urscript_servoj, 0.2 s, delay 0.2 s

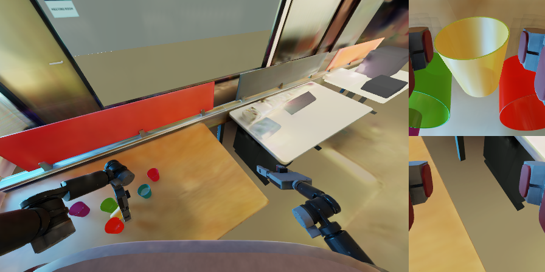R joints -108 92 -112 109 -27 -49 -156, 529 -399 205, 72 1 -69, 1 -100 -1, 105. L joints -118 -83 146 -38 -28 68 19, 337 496 31, -16 21 -96, -81 -59 1, 106. Torso joints 283. Base. Camera 78 2 972, 69 0 -73, 0 -100 0
servoj([-1.8863, 1.6057, -1.9595, 1.9004, -0.4644, -0.8635, -2.7148]) # right
rq_move(2) # right
servoj([-2.0516, -1.4486, 2.5440, -0.6549, -0.4807, 1.1874, 0.3270]) # left
rq_move(0) # left
set_torso([0.283])
set_base([0.000, 0.000, 0.0000])

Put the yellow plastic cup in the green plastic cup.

servoj([-2.0746, -1.4758, 2.5439, -0.5850, -0.4825, 1.1597, 0.3505]) # left
rq_move(3) # left
set_base([0.000, 0.000, -0.0007])
